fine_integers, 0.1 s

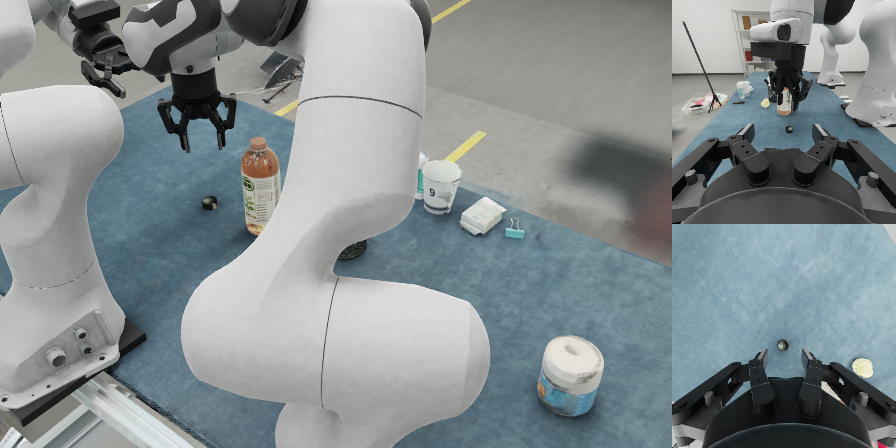R 368 360 131, 3 2 -100, 74 -67 1, 50. L 380 537 184, -2 -94 -33, -100 2 0, 85. Camera -300 -499 766, 61 50 -61, 64 -77 0
36808,35984,13115,-28697,-12718,-600,5017,37978,53701,18366,14370,-14663,10124,8496

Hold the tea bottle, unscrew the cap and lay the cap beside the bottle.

36068,34957,13249,-28602,-12972,-38,5041,37977,53701,18366,14390,-14662,10139,8500
